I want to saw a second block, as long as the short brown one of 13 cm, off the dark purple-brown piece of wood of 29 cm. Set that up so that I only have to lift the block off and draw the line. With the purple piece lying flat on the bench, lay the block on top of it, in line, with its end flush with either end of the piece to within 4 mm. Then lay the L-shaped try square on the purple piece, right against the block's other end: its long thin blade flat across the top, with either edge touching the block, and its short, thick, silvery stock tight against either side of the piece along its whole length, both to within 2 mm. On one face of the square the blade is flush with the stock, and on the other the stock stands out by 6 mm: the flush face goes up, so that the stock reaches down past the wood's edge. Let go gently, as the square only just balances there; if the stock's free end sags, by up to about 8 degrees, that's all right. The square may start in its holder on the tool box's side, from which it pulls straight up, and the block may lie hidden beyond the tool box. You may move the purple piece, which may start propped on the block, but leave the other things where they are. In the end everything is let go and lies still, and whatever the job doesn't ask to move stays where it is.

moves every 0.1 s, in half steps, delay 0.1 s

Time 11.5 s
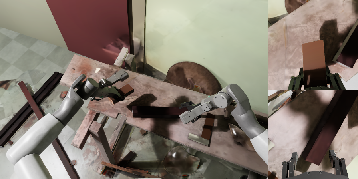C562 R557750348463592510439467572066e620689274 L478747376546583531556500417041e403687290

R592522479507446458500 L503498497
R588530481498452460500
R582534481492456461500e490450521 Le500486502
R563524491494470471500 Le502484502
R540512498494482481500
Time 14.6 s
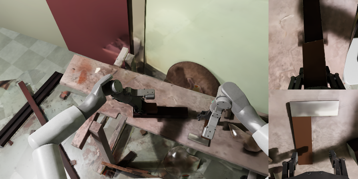C562 R580758342498600497407499536066e619680277 L507756361557582500498501400041e419685300

L502506498
L502504498
L502504498500500500518
L502504498500500500518
L502502498498500500515
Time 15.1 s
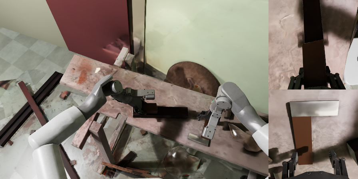C562 R580758342498600497407499536066e619680277 L507756360557582500498501400055e420685300

hold
hold
hold
hold
L500500498500500500460
L500500498500500500460
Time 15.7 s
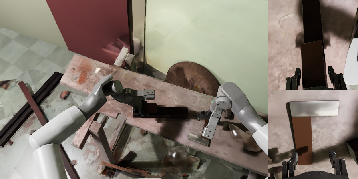C562 R580758342498600497407499536066e619680277 L507756360557582500498501400051e420685300

L500500498500500500460
L500500498500500500460
L500500498500500500460
L500500498500500500460
hold
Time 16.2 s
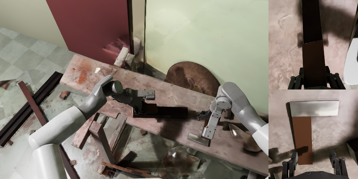C562 R580758342498600497407499536066e619680277 L507756360557582500498501400042e420685300

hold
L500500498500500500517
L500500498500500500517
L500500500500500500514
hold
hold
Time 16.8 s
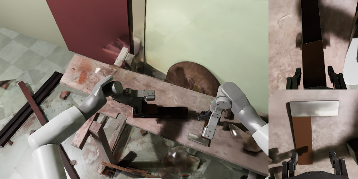C562 R580758342498600497407499536066e619680276 L507756360557582499498501400057e419685300

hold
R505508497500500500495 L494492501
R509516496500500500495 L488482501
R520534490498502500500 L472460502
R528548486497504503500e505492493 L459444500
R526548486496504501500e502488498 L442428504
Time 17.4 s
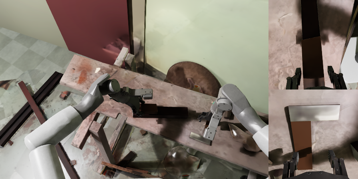C562 R583765341496600496407498537062e620681276 L502750359556583499498500400057e415682298

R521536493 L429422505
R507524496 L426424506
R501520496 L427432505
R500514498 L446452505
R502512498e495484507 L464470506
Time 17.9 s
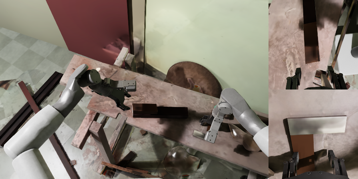C562 R586769341497600496407499537062e620679276 L485733360557582499498500400057e407675293

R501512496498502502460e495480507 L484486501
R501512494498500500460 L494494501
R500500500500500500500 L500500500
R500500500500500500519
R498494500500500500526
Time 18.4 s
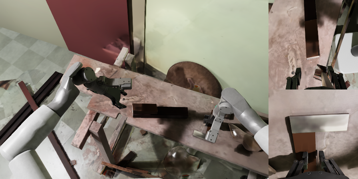C562 R587769341498600496407499537028e620677276 L483732360557582499498501400057e405673291

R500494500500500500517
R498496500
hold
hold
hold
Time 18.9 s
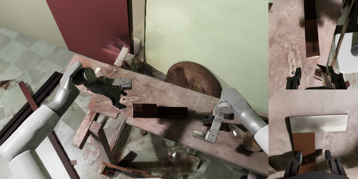C562 R586768341498600496407499537049e620677276 L483732360557582499498501400057e405673291

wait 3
R507496505500500500511
R512494508498500500511
R521494514498500500507
R526496517498500502500
R521504514e490486512
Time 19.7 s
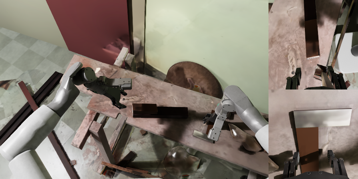C562 R590767343497600495407499537059e619677276 L483732360557582500498501400057e405673291

R514514509e489486515
R511516502
R506516499
R502512498
R501510496
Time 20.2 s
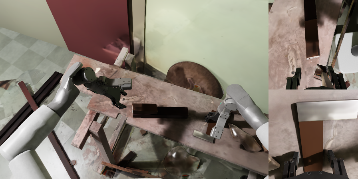C562 R592770345496600496407498537059e618675278 L483732360557582500498501400057e405673291

R500508498498500498460
R500506498498500498460e493492508
R502504498498500500460
R502502498498500500460
R501494496498500498460
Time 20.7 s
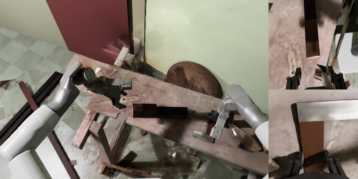C562 R592770345496600495407498537042e618675279 L483732360557582500498501400057e405673291

R502484498500498498460
R498464500
R498450502
R499456504
R499468504e496468499
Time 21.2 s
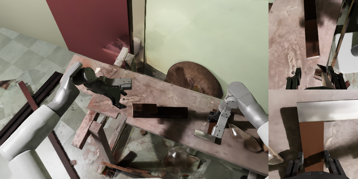C562 R592764344498600494407500537042e618672278 L483732360557582500498501400057e405673291

R498482502e494474501
R500490502
hold
hold
hold
hold
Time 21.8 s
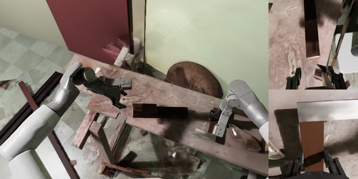C562 R592761344497600495407499537042e618669277 L483732360557582500498501400057e405673291

hold
hold
hold
R491496504
R481490508500496502490
R459478519502492502490
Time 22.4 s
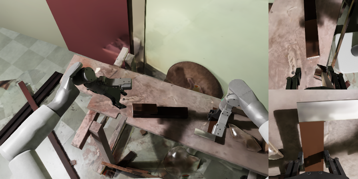C562 R590760344497600494407499535042e616667279 L483732360557582500498501400057e405673291

R440468527502488502490
R418460536504484499490e454464542
R410458538504482499490e442458547
R406460540505482497490
R406468540505482497490
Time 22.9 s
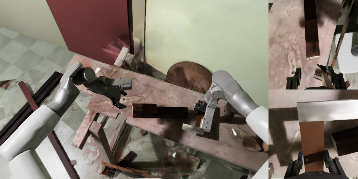C562 R572752351497600496403498524042e607662287 L483732360557582500498501400057e405673291

R400476540504482499490
R398484540504484499490
R396492540504486499490e411490543
R394496541504486499490e402494541
R412496539505488495490
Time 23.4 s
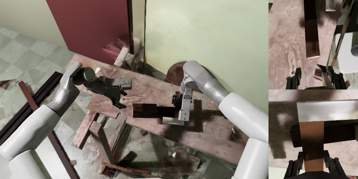C562 R542747363498600500400498507042e586659299 L483732360557582500498501400057e405673291

R424500535505492497490
R448502523503496497490
R466502513
R488502509
R497502503e488494501
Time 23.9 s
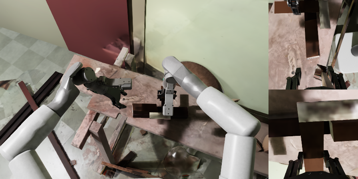C562 R530746368500600502400500503042e573660303 L483732360557582500498501400057e405673291

Re494492499
R505498503
hold
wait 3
R496510499
R491520498
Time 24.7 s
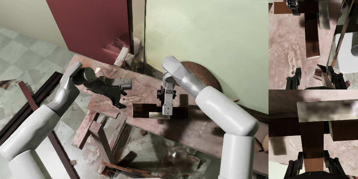C562 R530747368500600502400500504042e571660304 L483732360557582500498501400057e405673291

R489538496
R489548496
R491542498
R494534499
R496522501
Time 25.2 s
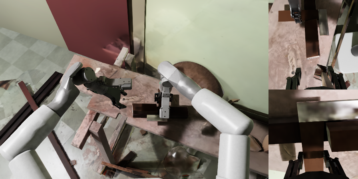C562 R527756368500600502400500503042e569664305 L483732360557582500498501400057e405673291

R496516501
R495510505
R495506505
R497504505
R497502507
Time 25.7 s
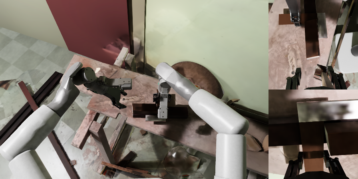C562 R526758369500600502400500503042e567666306 L483732360557582500498501400057e405673291

R499502506
R501502506
hold
hold
hold
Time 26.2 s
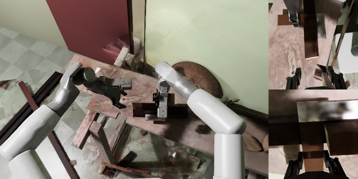C562 R526758370500600502400500503042e566667306 L483732360557582500498501400057e405673291

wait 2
R500502500
hold
R500504500
R498504502
R498502502
R501500504
hold
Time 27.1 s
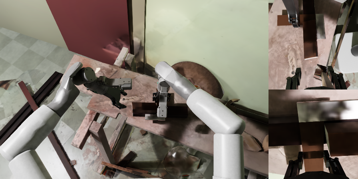C562 R526758370500600502400500504042e566668306 L483732360557582500498501400057e405673291

R501500504500498500518
R501500504500498500518
R500500502500500500515
R498502498
R498498498
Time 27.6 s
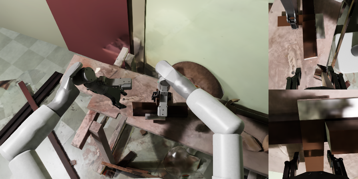C562 R526758372500600503400500503058e565668306 L483732360557582500498501400057e405673291

R499492496
R499474496
R500458498
R498444500
R498438498
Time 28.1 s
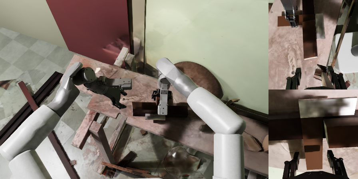C562 R526751371500600502400500503058e565665306 L483732360557582500498501400057e405673291

R498450498
R500466500
R500484498
R500494498
hold
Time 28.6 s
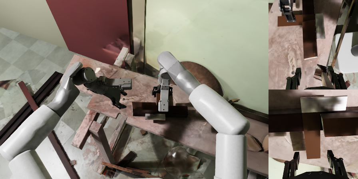C562 R526744371500600502400500503058e566661305 L483732360557582500498501400057e405673291

hold
hold
hold
hold
hold
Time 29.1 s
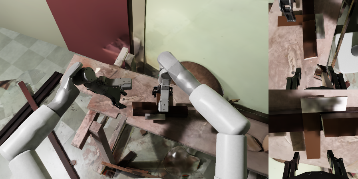C562 R526744371500600502400500503058e566661305 L483732360557582500498501400057e405673291

hold
hold
hold
hold
hold
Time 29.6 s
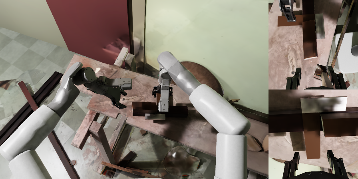C562 R526744371500600502400500503058e566661305 L483732360557582500498501400057e405673291

hold
hold
hold
hold
hold
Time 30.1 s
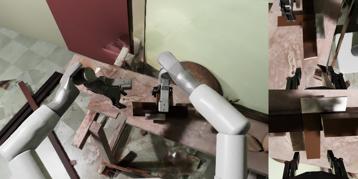C562 R526744371500600502400500503058e566661305 L483732360557582500498501400057e405673291

done
